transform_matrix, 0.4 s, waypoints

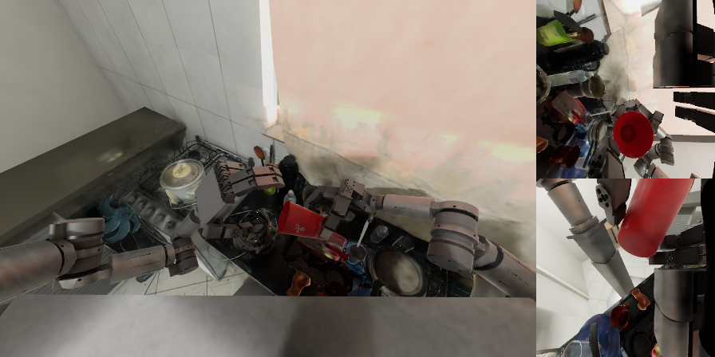R 278 -150 409, -77 47 -43, -45 7 89, 45, tips -104 -27 156, -139 -105 136, -102 -111 137, -51 -80 42, -34 -101 42. L 325 33 466, 26 -77 -58, 72 -25 65, 126, tips -106 23 157, -174 159 137, -151 180 139, -46 83 41, -28 103 40. Base. Camera 36 1 914, 66 1 -75, 1 -100 -1
right matrix: -0.444 -0.455 -0.772 0.278 -0.882 0.072 0.465 -0.150 -0.156 0.888 -0.433 0.409; gripper: 0.045; thumb: -0.104 -0.027 0.156; index: -0.139 -0.105 0.136; middle: -0.102 -0.111 0.137; ring: -0.051 -0.080 0.042; little: -0.034 -0.101 0.042
left matrix: 0.647 0.718 0.256 0.325 0.584 -0.251 -0.772 0.033 -0.491 0.649 -0.582 0.466; gripper: 0.126; thumb: -0.106 0.023 0.157; index: -0.174 0.159 0.137; middle: -0.151 0.180 0.139; ring: -0.046 0.083 0.041; little: -0.028 0.103 0.040
base: 0.000 0.000 0.000

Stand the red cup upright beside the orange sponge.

right matrix: -0.450 -0.456 -0.768 0.281 -0.877 0.065 0.476 -0.145 -0.167 0.888 -0.429 0.413; gripper: 0.035; thumb: -0.104 -0.028 0.156; middle: -0.103 -0.111 0.136; little: -0.035 -0.101 0.042
left matrix: 0.662 0.707 0.250 0.323 0.572 -0.260 -0.778 0.033 -0.485 0.658 -0.576 0.468; gripper: 0.124; thumb: -0.106 0.024 0.157; little: -0.029 0.103 0.040
